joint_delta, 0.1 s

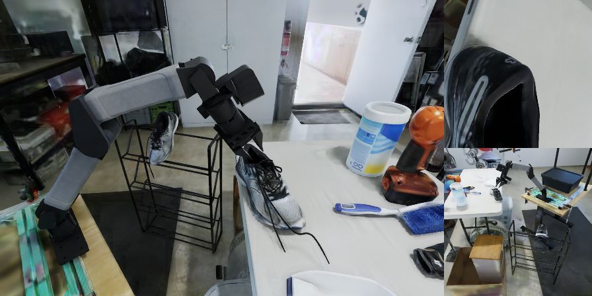R joints -38 131 144 -74 -23 -104, 449 -312 134, 59 4 -80, 77 -32 55, 33. Camera 70 -602 448, 57 63 -53, 73 -68 -2

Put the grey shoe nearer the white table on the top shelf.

R499521520500501491499
